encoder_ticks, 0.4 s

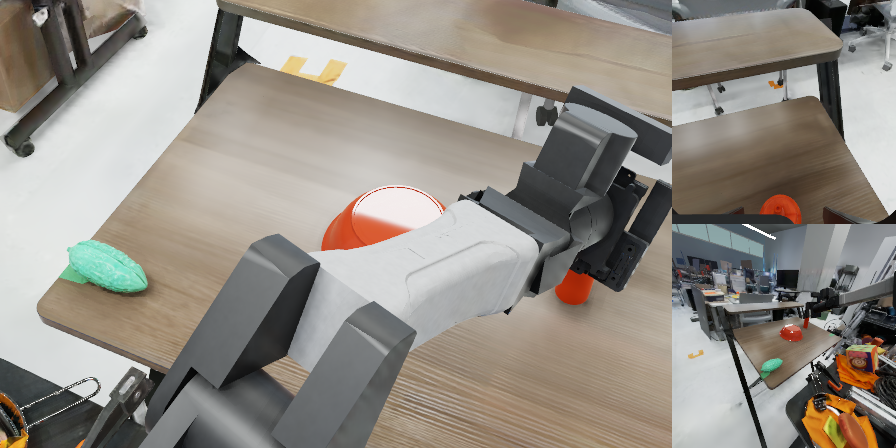R joints -14 154 125 -2 0 0, 669 -162 85, 84 -20 -51, -23 -97 0, 67. Camera 98 -190 698, 58 31 -75, 47 -88 0
1892,3799,3475,2023,2045,2046,67

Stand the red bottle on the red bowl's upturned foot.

1895,3866,3558,1990,2042,2045,67
